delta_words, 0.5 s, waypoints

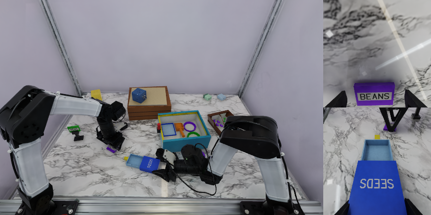R -12 640 356, -90 38 23, 25 0 97, 60. L -229 638 463, 1 100 1, 87 0 -50, 73. Camera 658, 1 64 76, 100 -1 0

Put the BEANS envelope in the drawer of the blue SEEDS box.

R right 0 tipaway 0 close 12 L left 4 down 8 near 3 tipnear 1 open 1
